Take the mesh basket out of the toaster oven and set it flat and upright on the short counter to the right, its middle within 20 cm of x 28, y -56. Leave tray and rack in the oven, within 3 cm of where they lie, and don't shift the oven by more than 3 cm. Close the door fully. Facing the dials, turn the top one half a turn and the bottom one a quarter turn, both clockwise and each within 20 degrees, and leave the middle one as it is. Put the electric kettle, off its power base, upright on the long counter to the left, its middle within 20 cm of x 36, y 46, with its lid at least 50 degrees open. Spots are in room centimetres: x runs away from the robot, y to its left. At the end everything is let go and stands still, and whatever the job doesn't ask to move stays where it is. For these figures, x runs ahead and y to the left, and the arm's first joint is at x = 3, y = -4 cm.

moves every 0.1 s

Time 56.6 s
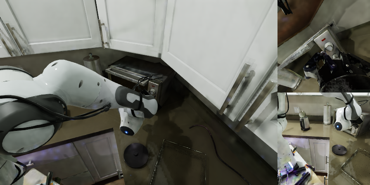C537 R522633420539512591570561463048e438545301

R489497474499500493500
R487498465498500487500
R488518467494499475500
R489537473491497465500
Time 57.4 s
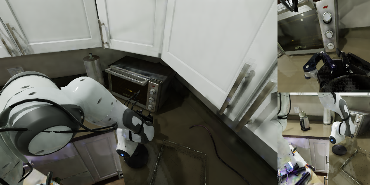C537 R514661409536513592591517462049e446551305

R517511523498501480500
R523495529500503485500
R524486529501503489500
R523483526502504491500
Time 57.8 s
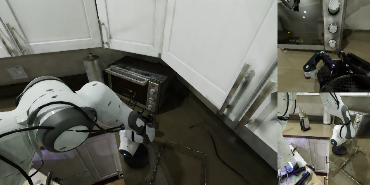C537 R516666415535511593593506464049e450557309

R520485518501504493500e503505505
R518487511501505495500e502503502
R515487507501505496500
R514486505501505496500
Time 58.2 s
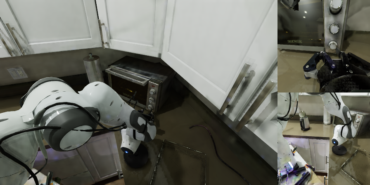C537 R517666418535510593593504464049e451559311

R514486504501505496500
R514485503501505496500
R511487502501504497500
R507491501501502498500
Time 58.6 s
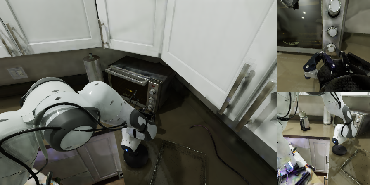C537 R520663419539508592592502461049e451559311

R503494499
R501497499
R499498499
R498498499
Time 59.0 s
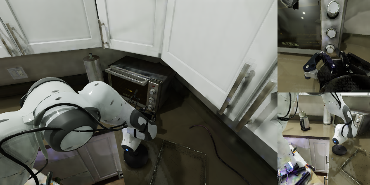C537 R521662419539508592592501460049e451559310

R498498499
R498498499
R498499499
R498499499
R498500499
R498500499
R498500499
R498500499500500501460
R498500499500500501460
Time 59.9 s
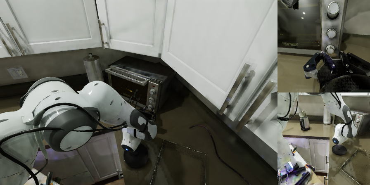C537 R521662419539508592592501460042e451558310

R498500499500500501460
R499500499500500501463
R500500499502501506465
R500500499504501510465
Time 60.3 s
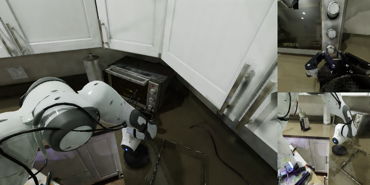C537 R521662419539508592592503460035e451558310

R500500499510502523465
R500500499515503534490
R500500499520504546490
R500500499523504553490
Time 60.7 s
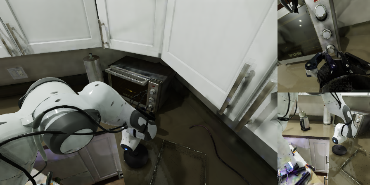C537 R520662419540508591583538460034e452558308

R501500499525504556490
R501501499526504558490e518506481
R502501499526504556490e520508481
R502502499526503555490
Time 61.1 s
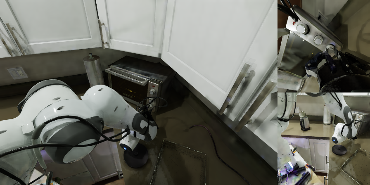C537 R520661418541509591545585472033e455559304

R502502500522502547490
R502503500519502541490
R502503500514501530490
R503503500510500522490
